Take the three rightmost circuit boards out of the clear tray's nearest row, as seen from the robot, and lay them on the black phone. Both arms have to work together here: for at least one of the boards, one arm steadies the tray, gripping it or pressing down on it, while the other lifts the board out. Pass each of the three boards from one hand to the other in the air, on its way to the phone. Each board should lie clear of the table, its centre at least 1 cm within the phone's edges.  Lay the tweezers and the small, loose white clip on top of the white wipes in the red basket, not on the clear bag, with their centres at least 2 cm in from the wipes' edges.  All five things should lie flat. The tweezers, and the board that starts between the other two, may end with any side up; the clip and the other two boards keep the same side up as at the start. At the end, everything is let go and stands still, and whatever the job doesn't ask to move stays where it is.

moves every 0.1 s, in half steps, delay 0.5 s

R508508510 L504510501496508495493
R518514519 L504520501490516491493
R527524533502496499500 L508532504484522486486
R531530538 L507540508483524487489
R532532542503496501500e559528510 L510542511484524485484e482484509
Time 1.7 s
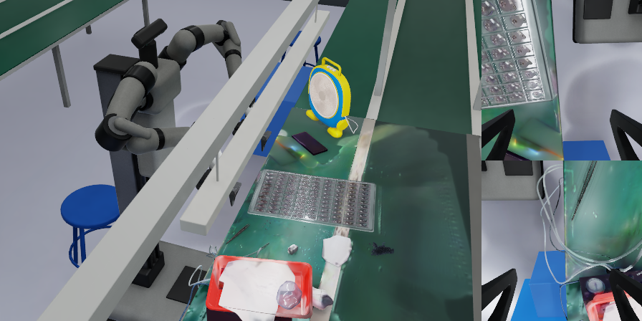C534 R486772594501600498594498465089e418686562 L514775680497600501407497536089e485687751

R533532543e560524514 L509542512484524485490e486486503
R538524541500496500460 L518534504482528481485
R542522540499494498460 L523530500482528479490
R537526542502494499460 L509540507482526485484
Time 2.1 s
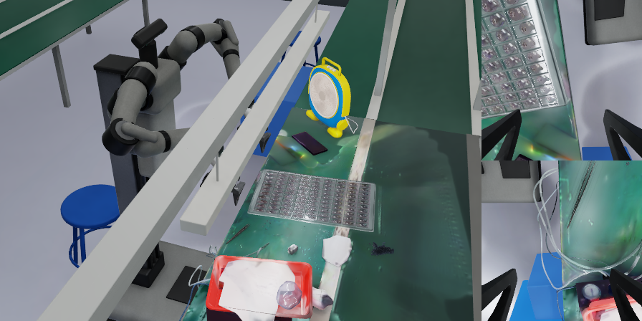C534 R491776599502600497594498466089e424690562 L517779680506599490414510550072e483686753

R532530542503496501471 L503542508483526487489
R530532542503498501487 L507542508482526485484
R533530543500496500500 L508540504482526485490
R531530544 L505540502482526485485
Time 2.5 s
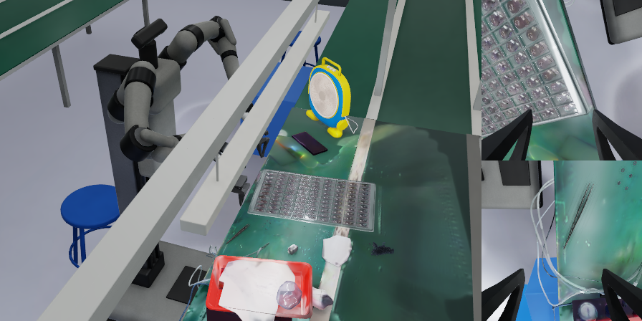C534 R498782607501600498595498469053e435697565 L521786681516596477428528563051e480685754

R533528543503496501500 L507536495479528484490
R528530543 L502540495480528486485
R530530542503496501500 L503540497480528486490
R532530546 L502542495483526487487
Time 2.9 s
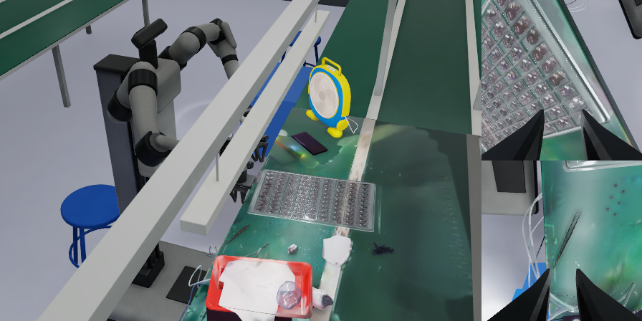C534 R505788614502600498595498470024e444704569 L523795684521591463445542572029e480688755

R532530546503496501500 L501544496483522489493
R530530547503494503500 L493542492490512495500
R529526545503494501500 L488536490496504501500
R520516531 L491522486
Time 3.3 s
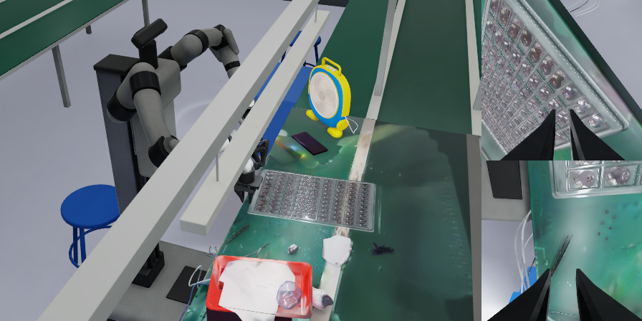C534 R511794621501600498596498472024e452710575 L526802685523582447466557575007e482695754

R514514527 L497508491
R514516522 L498502494
R514516522 L496500495
R512512521 L496500495
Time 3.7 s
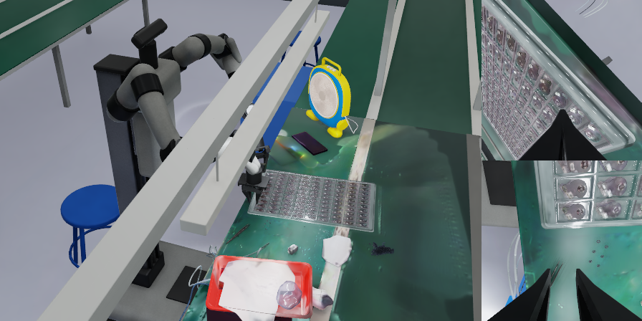C534 R517800628501600498597499474024e458715581 L526810686521578441476562574000e485702752

R509508514 L496500495
R505508509503498501500 L496500495
R504510505 L496502495
R501510504 L497502497
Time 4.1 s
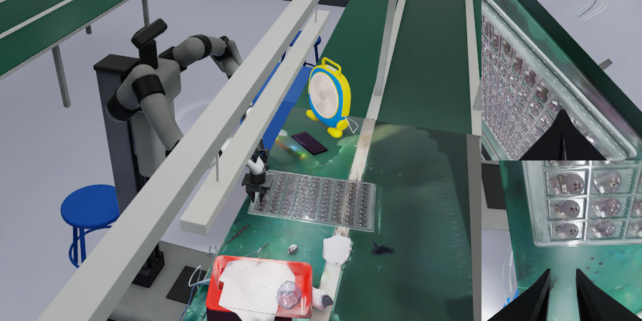C534 R520803632501600499597499475024e461718585 L526811685521578441476563574000e485703752

R502510506
R502510506 Le493508509
R502510506 Le493508509
R502508506 L490502502
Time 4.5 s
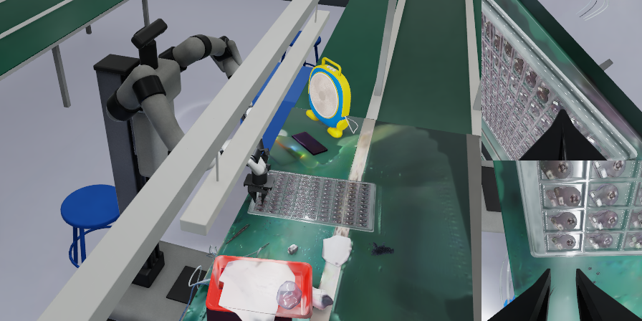C534 R521805633501600499597499475024e462719587 L526811685521577440476563574000e485704752

R504504505 L493504505
R506500504 L505498502
R503500503 L504498501
R503500503
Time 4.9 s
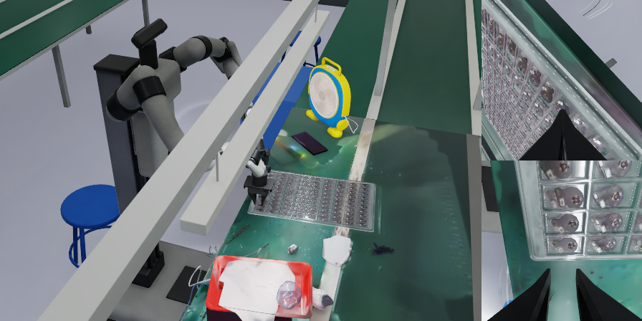C534 R520807633500600499597500475024e462720587 L527810683522576439477565572000e485705752

R505500502
R503500503
hold
hold
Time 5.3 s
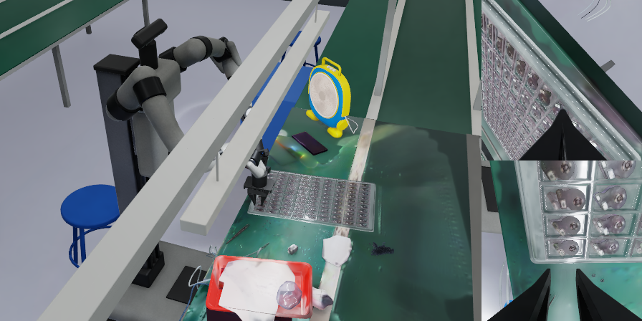C534 R520807634500600499597500475024e462721587 L526811684521577440477564573000e484705752

hold
hold
R501506504 L500504500
R505514509 L500508500
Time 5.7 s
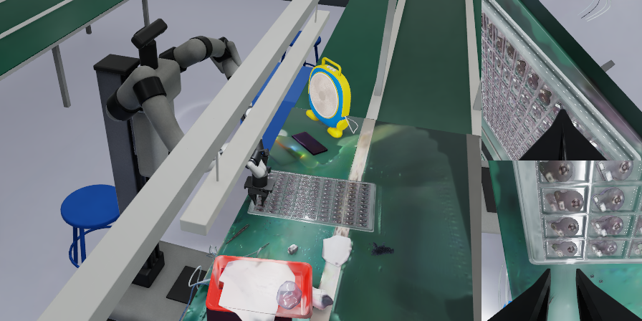C534 R521807634500600500597500475024e462721588 L526811684521577439477564573000e484705752

R503510508 L498508501
R502508506 L501510504
R503510501 L503510501
R501512502 L502510499
R501512502 L501508497
R501508502 L501506497
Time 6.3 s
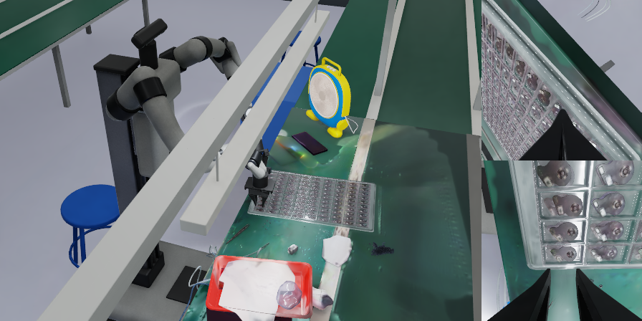C534 R521809635500600500597500475024e462722589 L526812684521577440477564573000e484705752

R500506500 L501506497
R500508500 L501506497
R502510499 L502508499
R500506500 L502508499e495514504
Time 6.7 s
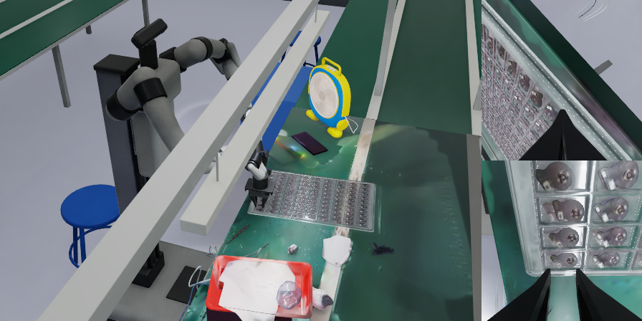C534 R522811635500600500597500476024e462723590 L526814685521578440476563574000e484706752

L501506497e495512504
L500506500
L500506500
L500506500
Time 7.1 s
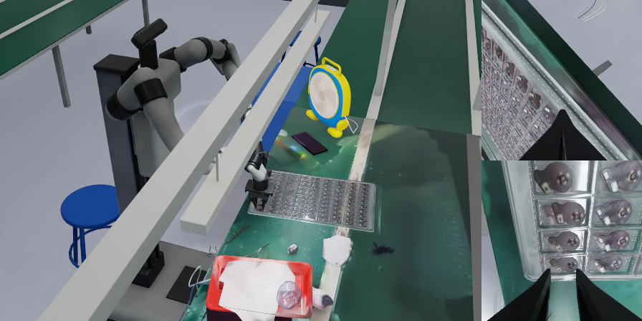C534 R522813635500600500597500476024e462724590 L525814685521577440477563574000e484707752

L498506501
L498506501
L500506500
R502502499 L500506500
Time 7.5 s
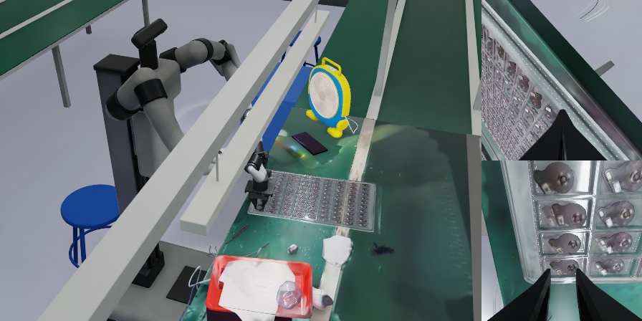C534 R522813635500600500597500476024e462725591 L526814685521577439477564573000e484708753

R502506499499498503500 L498506501
R502508499 L498506501
R500508500 L498506501
R497506503 L500506500
R496504501 L500506500
R496502501501500502509 L498506501
R496502501501500502509 L498506501
R496504501501500502505 L498506501
R496504501 L500506500
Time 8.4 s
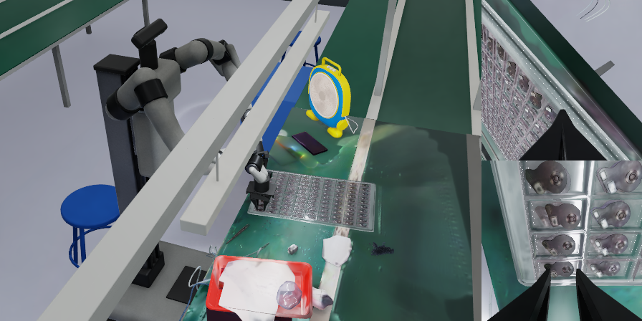C534 R523814635500600499597500476024e463725591 L526814685521577439477564573000e484708753

R496506501 L502504499
R496506501 L499504498
R496508501 L499504498
R496512501 L500506500
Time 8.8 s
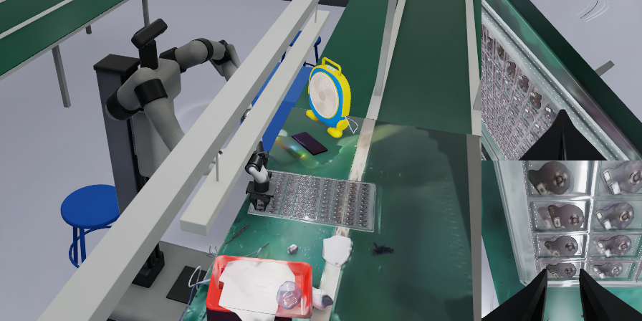C534 R522814635499600500597501476030e463725591 L526814685521577439477564573000e484708753

R496512501 L500504500
R496510501 L497504499
R496510501500498500495
R496510499500498500495
R498508501500500500490
R496504499499500503493
R497502499
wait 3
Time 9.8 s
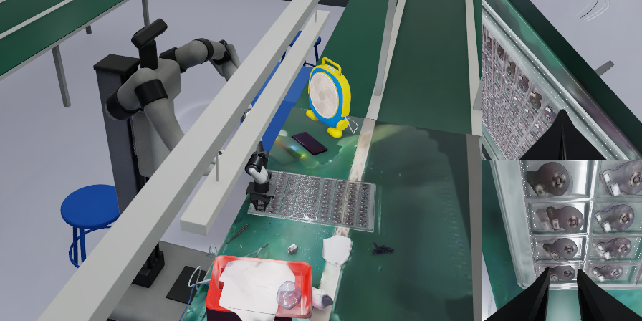C534 R522815636499600500597501476023e463725592 L526814685521577439477564573000e484708753

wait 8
R499498498
R499492498
R497490499
R494488500
R494494500
R497502499
hold
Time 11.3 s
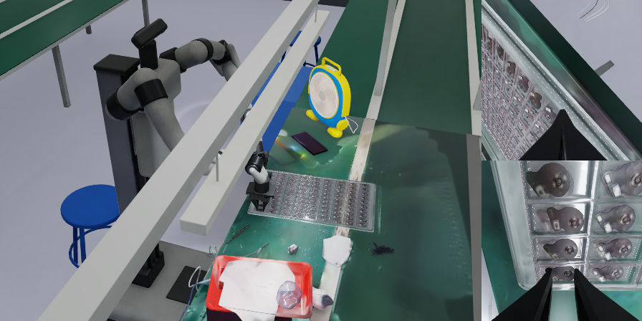C534 R523815636499600499597500477020e463725592 L526814685521577439477564573000e484708753

hold
hold
hold
hold
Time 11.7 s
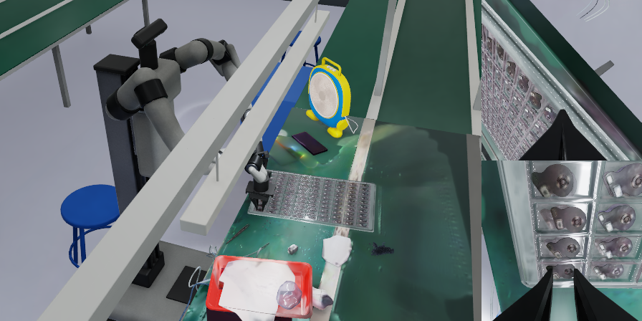C534 R522814636500600499597500477020e463725591 L526814685521577439477564573000e484708753

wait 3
R498500501502502499500
R497502499
R497504499501502497500
R500502500
R499500498499502496513
R499500498499500498513
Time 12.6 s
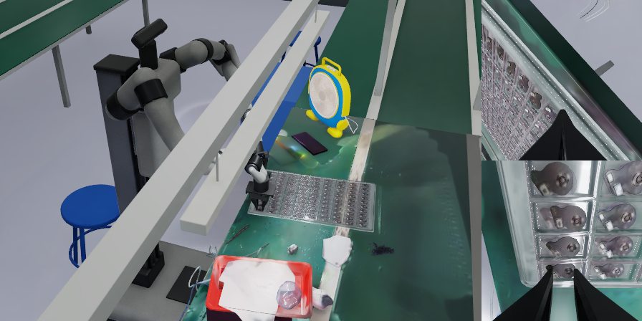C534 R522815636499600499597501477020e463725591 L526814685521577439477564573000e484708753

R501502497499500498508
hold
hold
hold
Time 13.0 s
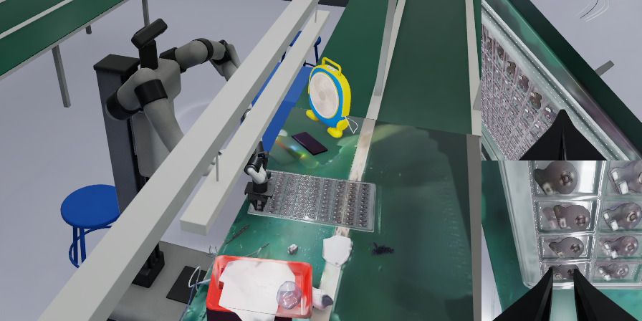C534 R521815636500600500597500476024e462726591 L526814685521577439477564573000e484708753

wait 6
R501502502
R501504502
R499506504
R499506504
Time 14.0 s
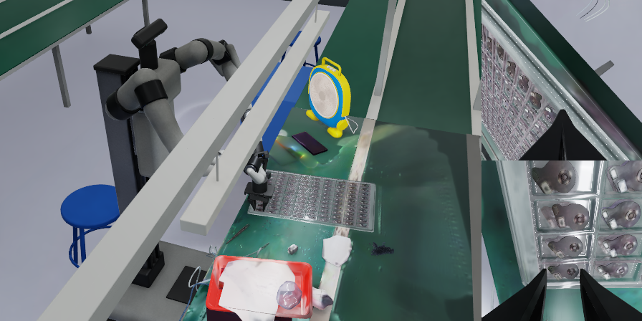C534 R521815635501600499597499476031e462726591 L526814685521577439477564573000e484708753

R501504502
hold
R501504502501500502494
R501504502501500502494
R501502502500500500489
R499502503500500500493
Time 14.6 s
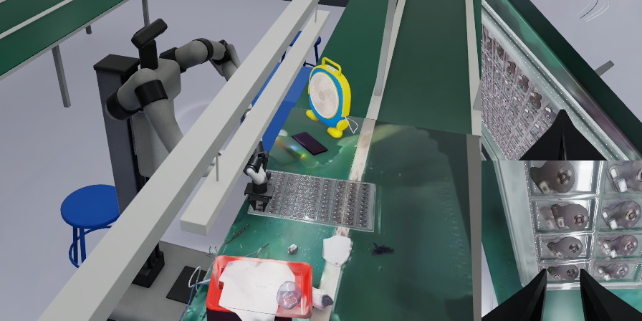C534 R521816635501600499597499475032e462726591 L526814685521577439477564573000e484708753

R499502503500500500494
R498502501500500500494
R499502503500500500494
R499502503500498500504
R499502503
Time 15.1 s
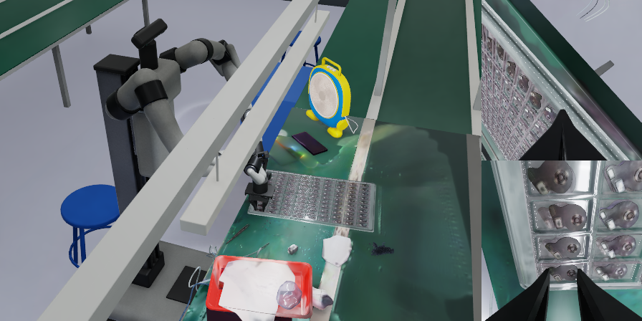C534 R522816635501600500597499475026e462726591 L526814685521577439477564573000e484708753

R499502503
R499502503
R499502503
R499502503
R499502503
R498502501
R499498503
R499492503
R499482503
R499474503
R504470499
R504474499
R503472508504498501500
R504468518509496501500
R512474532515490501500 L501494497
R518480543522486501500 L502484499
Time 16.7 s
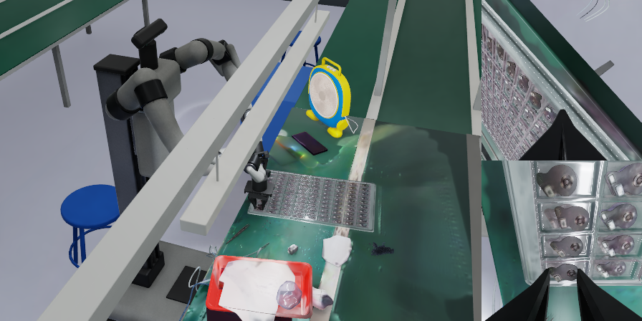C534 R522812636501600500597499476026e462725590 L526814685521577439477564573000e484708753

R516486550523484500500 L506460504496500499514
R514490550524484502500 L511438507490502497507
R510494552526484501500 L523424517485504495508
R514494550524484502500 L525420516481504494500
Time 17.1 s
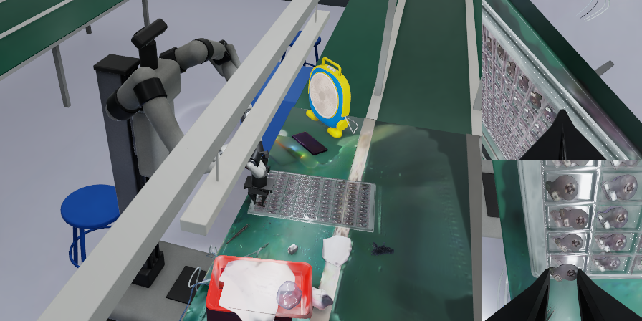C534 R523808641501600508598501481026e462723589 L526814684520577439477564573000e484706753

R509496535516490503500 L517450511488502496500e486478516
R509494535515490501500 L516464503490502495506e491492512
R511492549523484500500 L504474501487504498505
R514490557526482501500 L495488498490504502500
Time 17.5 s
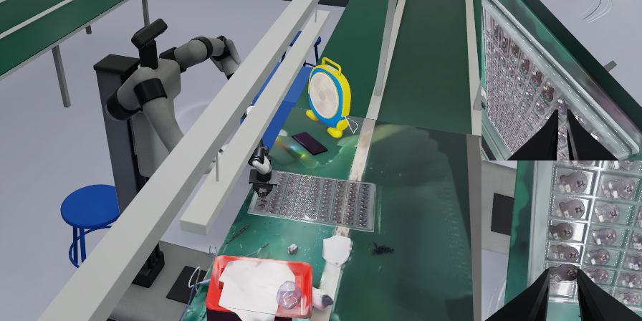C534 R525806649499597523600503492026e462724589 L526805686519574436479567571007e483703755

R512490557526484501500 L506496498
R513490559526484501500 L508498497
R513490559527482503500 L504498501
R512490555524484502500 L504496499
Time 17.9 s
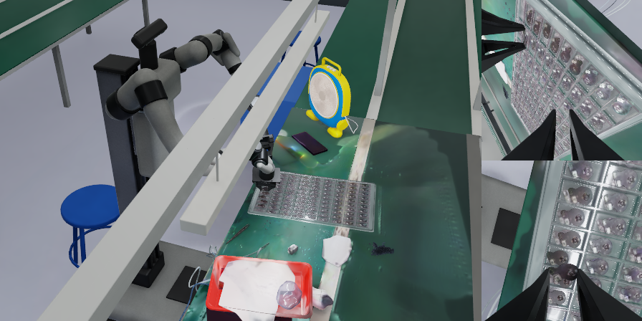C534 R527805657496593536600503502026e462726591 L529796686520567429483574565014e481699756

R511490549520486501500 L502496499
R509490542515488501500 L502496499
R507488531510492498500 L502496499e495506508
R503488526508494499500 Le493508509
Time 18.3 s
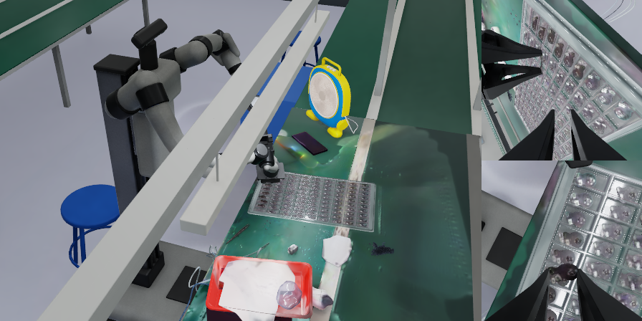C534 R531804669489584553599503516026e464730596 L530796686520567428483574565014e481699756

R503490520506494500500 L492502503
R504490516504496501500 L491506505
R503490514504496501500
R504492511 L507498502
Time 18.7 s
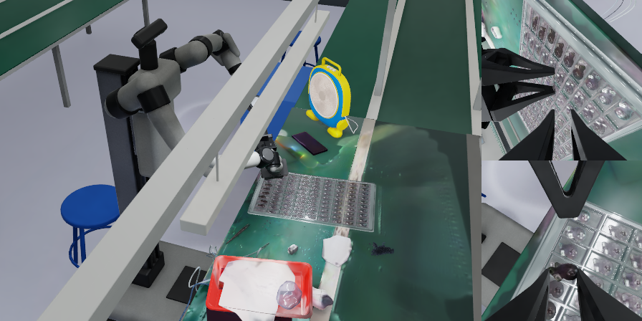C534 R532803676485579560597501522026e466732600 L531795685521565427484576564014e481699757

R503492509 L504498499
R502490510
R500488511
R501490508
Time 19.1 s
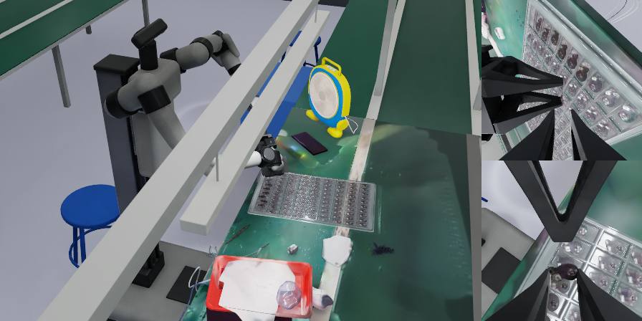C534 R532802679483576562597501525026e466733602 L530796686520566427483575564014e481700757

R503490508
R502492506
R501494504
R501494504
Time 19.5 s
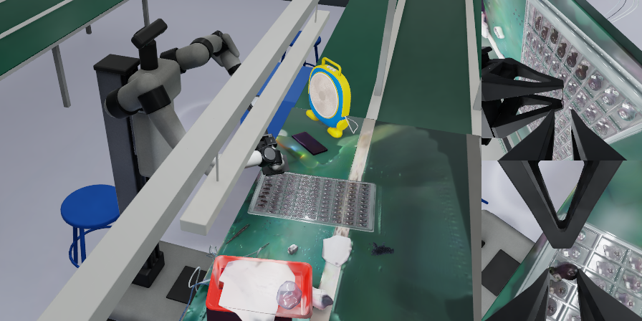C534 R532802680483576563597501525026e467733603 L530796686520566427483575564014e480700757

R501494504
R501494504
R501496502
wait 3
L502506495
